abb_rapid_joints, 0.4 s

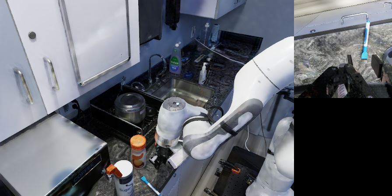R joints 6 -9 22 -150 -3 148 41, 405 198 146, 13 -3 -99, 21 98 0, 37. Camera 139 688 873, 46 -68 -57, -82 -57 0
MoveAbsJ [6.1,-9.4,21.9,-150.2,-3.1,147.5,41.0], vmax, fine, tool0;
g_MoveTo 37.1;

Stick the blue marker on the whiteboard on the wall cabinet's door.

MoveAbsJ [5.8,-4.7,23.6,-147.8,-7.0,149.5,46.3], vmax, fine, tool0;
g_MoveTo 36.8;
